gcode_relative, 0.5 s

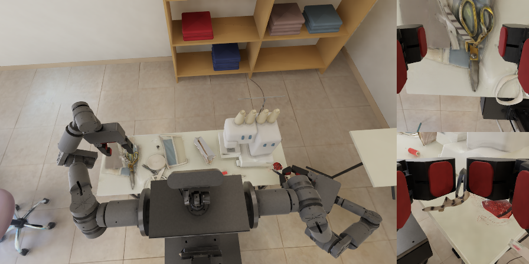R 203 -486 82, 61 74 -28, 77 -63 1, 2. L 382 437 151, 0 0 -100, 0 -100 0, 106. Camera -104 -7 1280, 46 -2 -89, -7 -100 -2

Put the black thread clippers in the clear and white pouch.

T1 G91 G1 X16.6 Y89.7 Z98.6 A-13.7 B6.4 C11.6 S0.0
